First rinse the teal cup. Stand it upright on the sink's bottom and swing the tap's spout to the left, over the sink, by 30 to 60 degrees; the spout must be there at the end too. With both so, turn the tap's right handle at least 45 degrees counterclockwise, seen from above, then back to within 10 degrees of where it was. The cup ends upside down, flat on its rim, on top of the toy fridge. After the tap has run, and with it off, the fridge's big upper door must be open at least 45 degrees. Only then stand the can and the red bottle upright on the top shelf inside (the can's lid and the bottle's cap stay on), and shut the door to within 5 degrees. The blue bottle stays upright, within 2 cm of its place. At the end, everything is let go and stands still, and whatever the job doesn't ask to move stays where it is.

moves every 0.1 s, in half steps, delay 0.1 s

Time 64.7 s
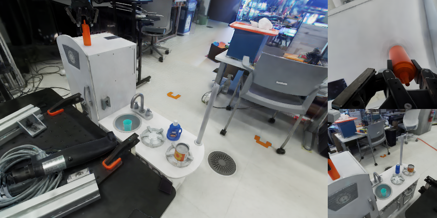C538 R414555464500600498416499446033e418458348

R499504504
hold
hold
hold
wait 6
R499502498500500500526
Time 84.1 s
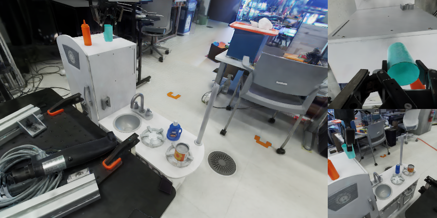C538 R440550458484598515431500428048e441448334

R506528549503496503490
R512530542
R518526535
R523522533
R525520531
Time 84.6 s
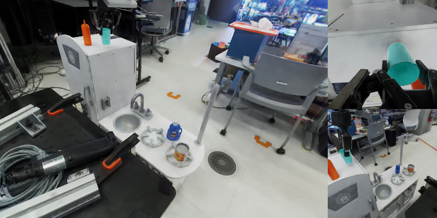C538 R437555460481597514432498426048e441452337

R527518532
R527520532505498497490
R527518534505498497490
R527514534507498496490
R526508536507500496490
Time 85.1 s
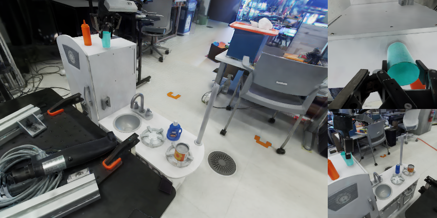C538 R437558460480597513433496426048e442454338

R526504536507500496490
R525502533507500496490
R527502534507500496490
R527502534507500496490
R523500531505500497490
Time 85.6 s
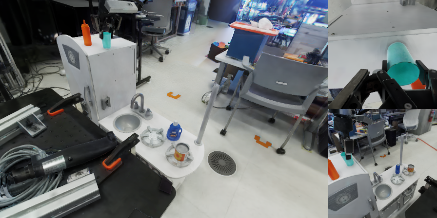C538 R438559460481597514433497426048e442455338

R518498525
R512498518
R506498508
hold
hold
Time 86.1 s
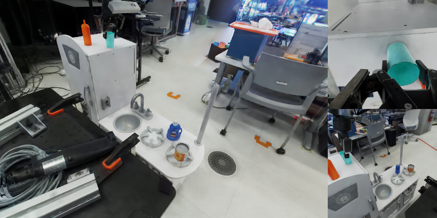C538 R440559465482597517433500426048e442458340

R498498493
R498498493
R498498493
R500500494
R499500496
R499498496
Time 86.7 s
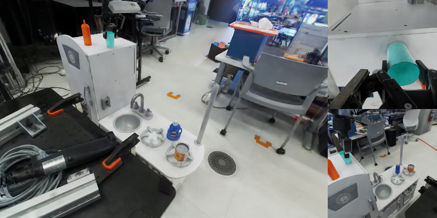C538 R440559465482597516433500426048e442458340

R499498496
hold
R499498498500500500537
R499498498500500500537
R499498498500500500537
R500498500502500500528
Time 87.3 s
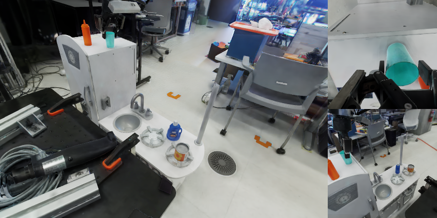C538 R440559464482597515433499426060e442458340

R500498500502500500519
R500498500502500500511
hold
hold
hold
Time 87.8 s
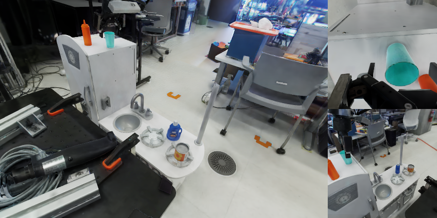C538 R440559464482597515433499426084e442458340

hold
hold
hold
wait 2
R499490498501500502500
R499482498505500505500
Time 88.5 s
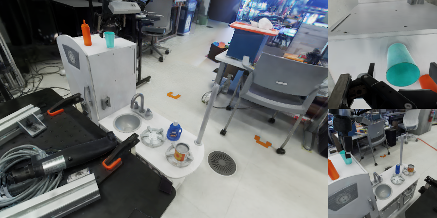C538 R441559464482597516433500426085e443458340

R500464498511500513500
R501450496517500521500
R501448494525500531500
R501452490530500536500
R499470489531500539500
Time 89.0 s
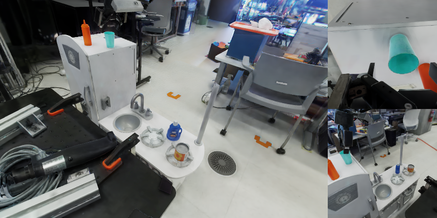C538 R441553465472592526433501426085e448456335

R494484490533500541500
R491494496535500542500
R486500505536500544500
R487502511538502545500
R490502516538502547500
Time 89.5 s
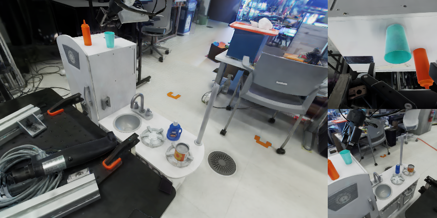C538 R441549463452577543434501425085e462458324

R493500519540502547500
R497496520539502549500
R498494522541504550500
R500494523541504550500
R502494523543506550500
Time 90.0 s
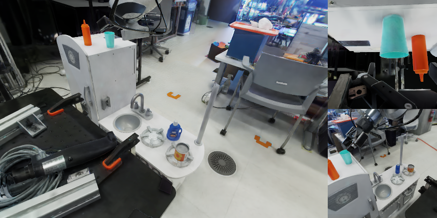C538 R439549462435552556435500424085e475473316

R505494522543506550500
R507496522541504552500
R509498521541504552500e503638486
R511510521536504546500e491618502
R513522524531504539500
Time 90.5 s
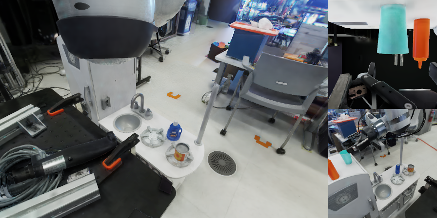C538 R438548462426520565434501425085e481495310

R510536525522502528500
R508544527515502520500
R506548526510502517500e471536540
R504546526507502512500e472516545
R504544524504500507500
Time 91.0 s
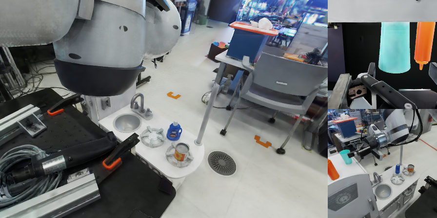C538 R437553464426503567433500426085e479506310

R507538520
R508534517
R509534513e479484540
R510536511e479480540
R508538510
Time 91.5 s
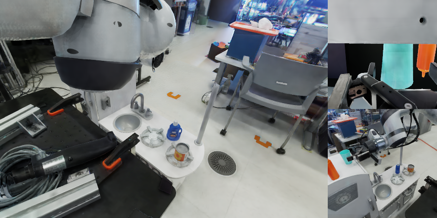C538 R436557466426500568432500426085e477507314

R510528511
R510516511
R510512509e485480527
R511512507e487480526
R509512506
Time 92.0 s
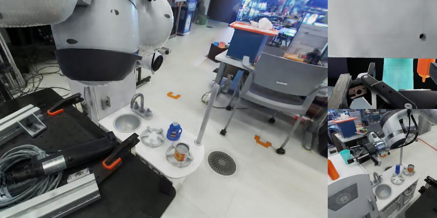C538 R436560466426499568432500426085e475505317

R509508506
R507504506
R503504503
R500504500
R499506498
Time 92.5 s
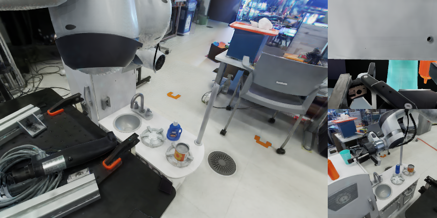C538 R438561467425501567433500425085e474503320

R499504498
hold
hold
hold
hold
R498498500500502502460
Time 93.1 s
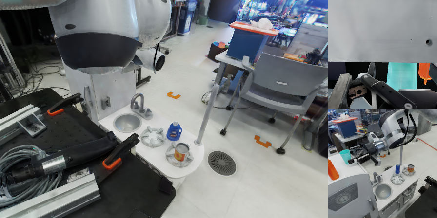C538 R438562467425501567433500425085e474503320

R498498500500502502460
R499500498500502502460
R499500498500500502460
R499500498500500500460
R500500498500502500460
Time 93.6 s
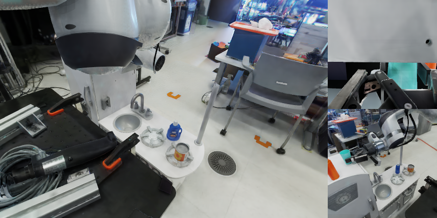C538 R437562467425501567433500425048e474503320

R500500498500502500460
R500500498500502500460
R500500500500502500460
hold
hold
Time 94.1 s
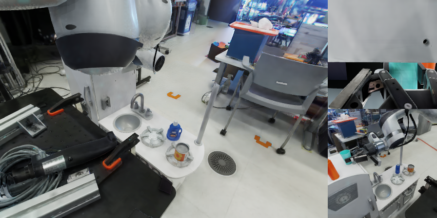C538 R437562467426501567433499426043e474503320

hold
hold
R501494502
R502488500
R502468500
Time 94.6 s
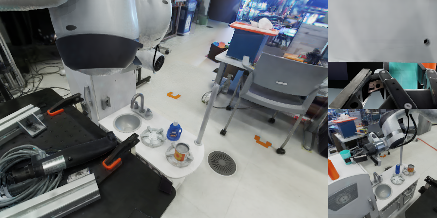C538 R437561467426501567433499426043e474503320

R500452500e503452503
R500434498e506434501
R499424496
R498442491465494524490
R499464489430494555490
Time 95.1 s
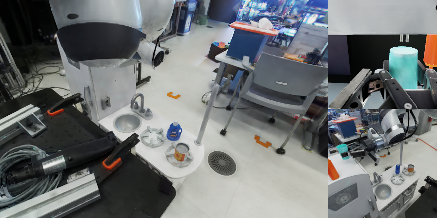C538 R438552468428497569431497427043e475499319

R497486487404492579490
R497500487391490590490
R495500488387490595490e476432531
R496496493385490597490e473432532
R497492497385490597490
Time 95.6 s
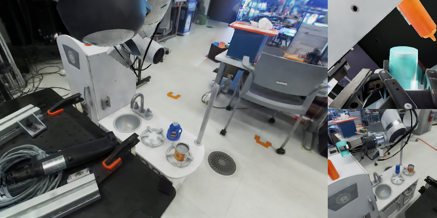C538 R438551467428497569454427449043e475491320

R498486500384490599490
R500484500384490599490
R502484500386492599490
R503484503386492599490
R503482503386492601490
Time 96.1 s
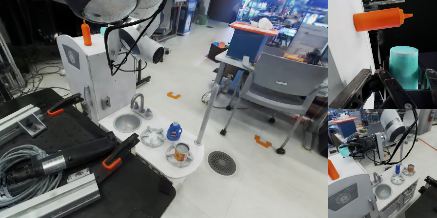C538 R437552467428498569516402515043e472485324

R503482505386492601490
R503480505386494601490
R502480507385494603490
R502478507385494603490
R502484507418494572490
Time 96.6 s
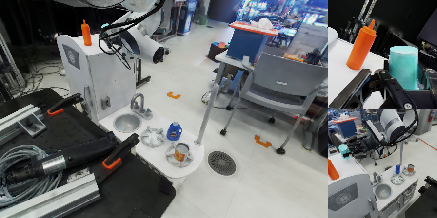C538 R437552466428499569565463567043e470482326

R504490507450494541490
R504504507477494519490
R504514507487494509490
R504516509492494506490e477508525
R503516511495496505490
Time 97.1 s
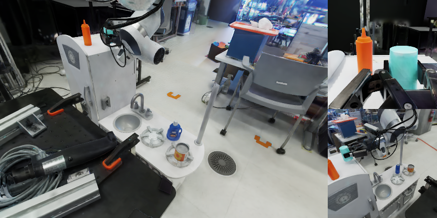C538 R437555465427501568568497573043e469482327

R502514515497496505490
R502510517499496506490
R502506517500496506490
R504506516500496506490
R505506514500496506490
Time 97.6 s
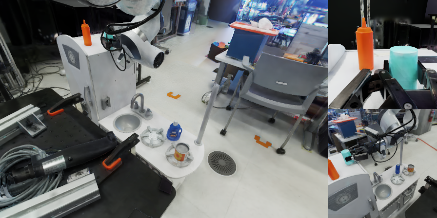C538 R437560465427501568568499573043e467484329

R505508514
R505502514
R503500513
R503500513
R503500513
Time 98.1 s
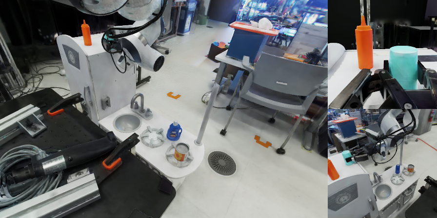C538 R437561465427499568568500573043e467486329

R503500513
R503500513
R503502513
R502502509
R503500505
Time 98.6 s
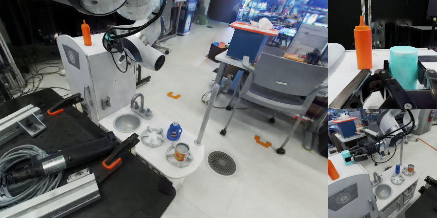C538 R437561466426499567567500574043e466487331

hold
hold
hold
hold
hold
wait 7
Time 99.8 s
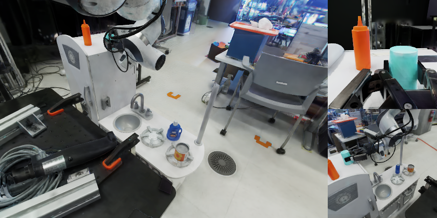C538 R438561467426499567567500574043e465487331

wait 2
R496500499
R496500499
R496500499498500500531
R496500499498500500531
R496500499498500500531
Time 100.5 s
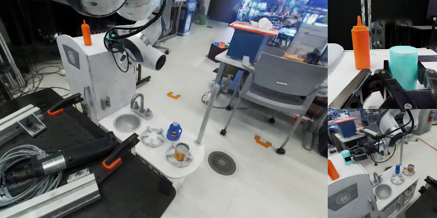C538 R438561467426499567567501574047e465487331

R496498501500500498523
R500494502500500498514
R499494504500500498505
R499494504
R499494504
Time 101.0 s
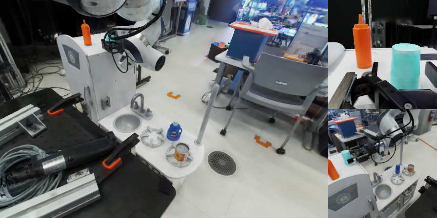C538 R437562467426500567567501574075e466487331

R500494502
R500494502
R500496502
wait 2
R506500493
R512500486
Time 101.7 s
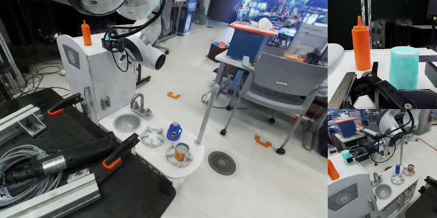C538 R438561467426500567567501574075e466487331

R530498471
R547498454
R549496436497496497500
R546492425496490493500
R512486429491478487477
R480482439486468480477
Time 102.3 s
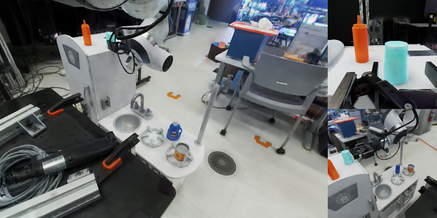C538 R446561461426502568568500574073e469484328

R453482451480462474461
R436484459477458469470
R434494460474458464470
R439502458474458463479
R448512454476460463479
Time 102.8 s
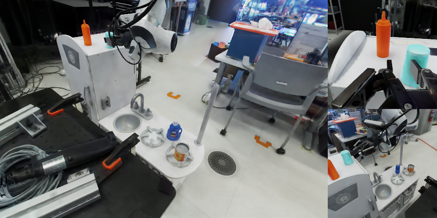C538 R439558455416522550551497586028e465474329

R457518450478460464488
R460522446478462464481
R460524446480464464489
R448526452483470471489
R435526455485476478500
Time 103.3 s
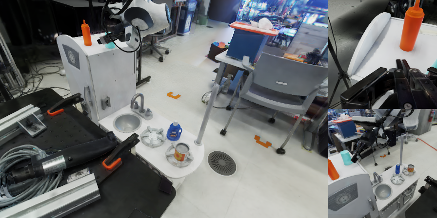C538 R431561449416546528530497595003e457465334

R423528456487484486500
R416530458490490491500
R437526463491494494500
R441518450495496495500
R441510440
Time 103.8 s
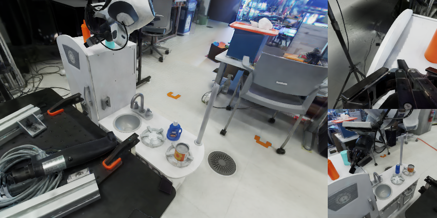C538 R417565444418554518521500598000e451460336

R454502445
R448496437
R440492427
R448492435
R439492433
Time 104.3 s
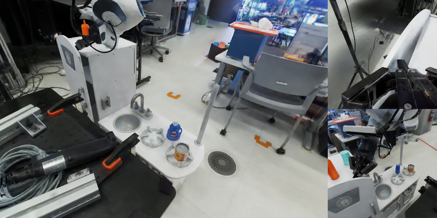C538 R409567436419556517521500598000e448454333

R430492433
R440490444
R430490443
R423490445
R435490455
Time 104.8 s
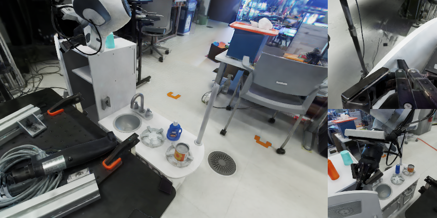C538 R398567427419556517521500598000e446447331

R426490457
R419490461
R432490468
R426490473e471480501
R427490479e468482502
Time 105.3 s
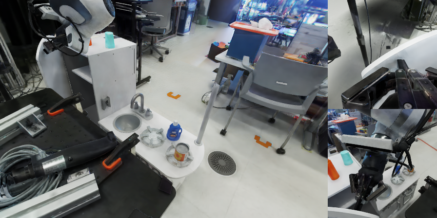C538 R385567420418555517521501598000e443443329

R429492486
R445492490
R450492494
R457492497
R459490498
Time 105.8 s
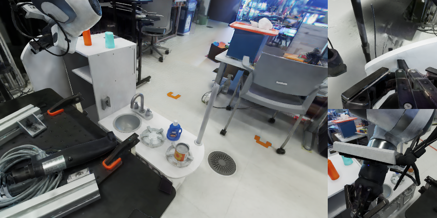C538 R376567418419556517521501598000e439442330

R461490500
R463492501
R465492501
R465492501
R467492502
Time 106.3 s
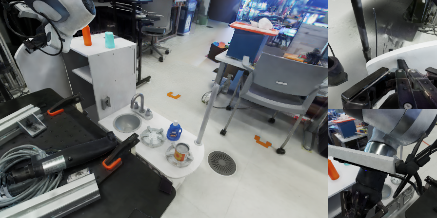C538 R371567418419556517521501598000e438441331

R468492502
R475492502
R481492503
R485492502
R485492502
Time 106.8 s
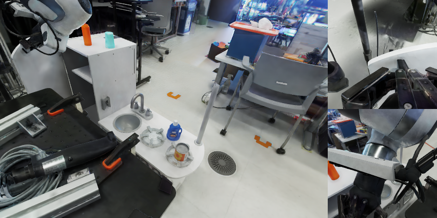C538 R369567417419556517521501598000e437441331

R485492502
R487494503
R491496504
R495496503
hold
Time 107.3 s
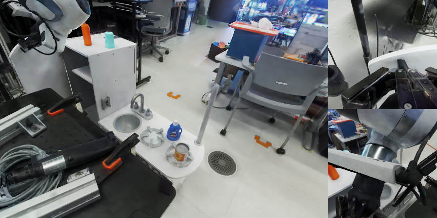C538 R367566418418555517521500598000e437441331

hold
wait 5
R506492501
R513486499
R531468493
R547452485499500498500
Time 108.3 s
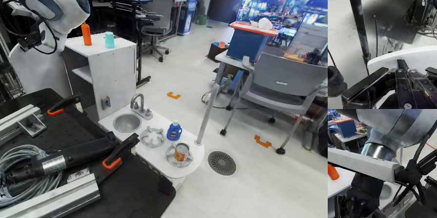C538 R367565418418555518521499598000e436440330

R574442469500496484500
R591438451498492468500
R595442435496488458500
R591444426496486451500
R574458430494488457500
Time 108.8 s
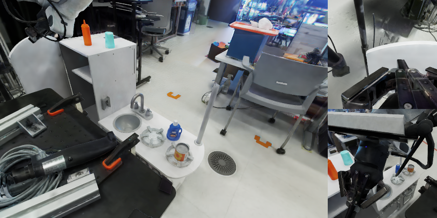C538 R380555417425563518518493598000e433431322

R574462430494490457500
R577466431495490455500
R570474437496490460500
R575470441497490456500
R581468442497488454500
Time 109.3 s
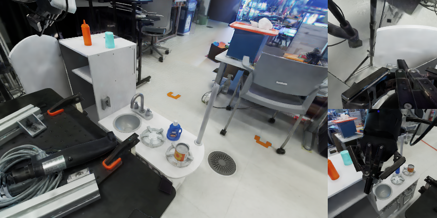C538 R392546410441579515509488599000e423419309

R566476451498490460500
R572472459499490456500
R577472464500488452500
R587470475501484447500
R591470484504484445500
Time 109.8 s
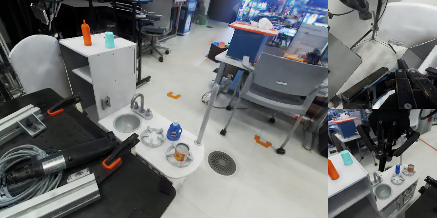C538 R405539405462592512498486599000e415414299

R591472498506482444500
R588476510508480444500
R586480520510480445500
R584482527509478447500
R580482533509478449500
